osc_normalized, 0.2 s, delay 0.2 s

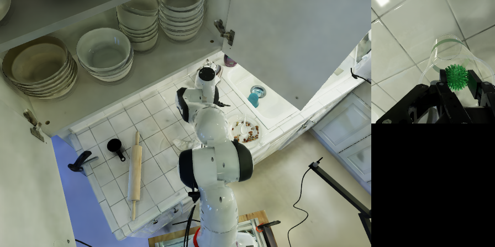R 711 -147 98, 24 -5 -97, 20 98 0, 29. Camera 56 98 1201, 44 -11 -89, -24 -97 0

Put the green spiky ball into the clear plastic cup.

[-0.001, -0.003, -0.030, 0.011, 0.056, 0.000, 1.00]
